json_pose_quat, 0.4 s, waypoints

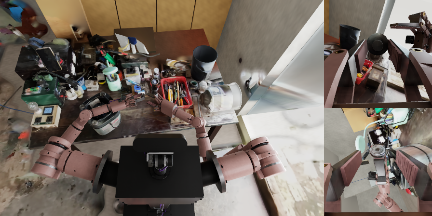R 434 65 328, 58 79 -20, -34 1 -94, 55. L 453 113 319, 39 -92 -1, -87 -37 32, 33. Camera -200 3 1294, 51 -2 -86, 0 -100 2
{"right": {"position": [0.434, 0.065, 0.328], "rotation": [0.624, -0.695, 0.340, -0.110], "gripper": 0.055}, "left": {"position": [0.453, 0.113, 0.319], "rotation": [0.480, 0.648, -0.291, 0.515], "gripper": 0.033}}

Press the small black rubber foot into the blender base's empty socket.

{"right": {"position": [0.454, 0.075, 0.324], "rotation": [0.622, -0.694, 0.343, -0.117], "gripper": 0.056}, "left": {"position": [0.452, 0.112, 0.323], "rotation": [0.479, 0.646, -0.295, 0.516], "gripper": 0.000}}
